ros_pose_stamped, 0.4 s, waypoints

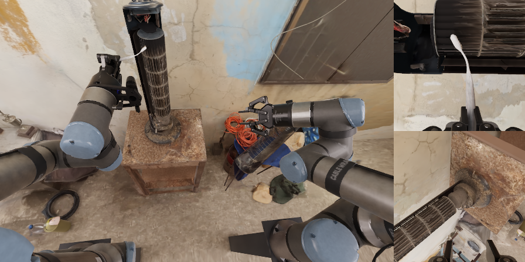R 408 -211 801, 42 69 -59, -76 -9 -65, 40. L 541 208 948, 100 -7 -5, -5 0 -100, 9. Camera 40 34 1303, 53 -12 -84, -10 -99 7
right_pose: {position: {x: 0.4085, y: -0.2112, z: 0.8010}, orientation: {x: -0.739, y: 0.499, z: 0.021, w: 0.452}}
right_gripper: {position: 0.0399}
left_pose: {position: {x: 0.5407, y: 0.2079, z: 0.9481}, orientation: {x: -0.495, y: 0.531, z: -0.504, w: 0.468}}
left_gripper: {position: 0.0095}

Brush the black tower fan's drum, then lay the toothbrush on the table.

right_pose: {position: {x: 0.4087, y: -0.2113, z: 0.8010}, orientation: {x: -0.739, y: 0.499, z: 0.021, w: 0.453}}
right_gripper: {position: 0.0396}
left_pose: {position: {x: 0.5416, y: 0.1854, z: 0.9562}, orientation: {x: -0.495, y: 0.530, z: -0.505, w: 0.468}}
left_gripper: {position: 0.0003}
